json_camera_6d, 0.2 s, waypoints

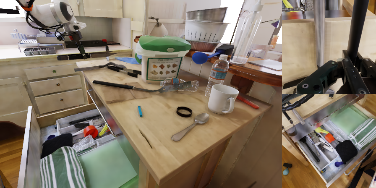R -380 -250 934, 18 79 59, -48 -45 75, 14. Camera 310, 4 -88 -47
{"arm": {"position": [-0.380, -0.250, 0.934], "rotation": [-0.855, 0.422, -0.301, -0.485, -0.445, 0.753], "gripper": 0.014}}

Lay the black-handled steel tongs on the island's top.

{"arm": {"position": [-0.361, -0.243, 0.966], "rotation": [-0.871, 0.415, -0.261, -0.443, -0.436, 0.784], "gripper": 0.000}}
